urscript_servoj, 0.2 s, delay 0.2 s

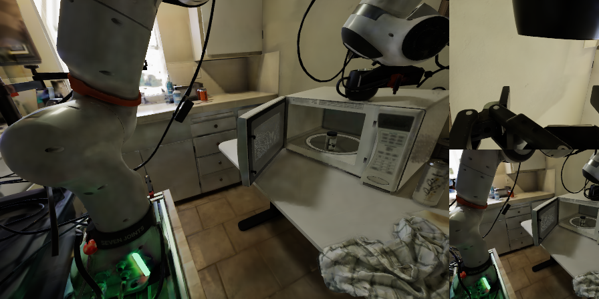R joints -18 28 11 -88 105 129 -127, 847 22 471, 75 66 -2, -66 75 -5, 88. Camera 94 -385 468, 35 84 -41, 90 -43 -9
servoj([-0.3104, 0.4852, 0.1950, -1.5285, 1.8341, 2.2551, -2.2082])
rq_move(0)

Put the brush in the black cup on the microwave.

servoj([-0.3500, 0.3547, 0.1712, -1.6510, 1.7863, 2.2054, -2.1435])
rq_move(1)
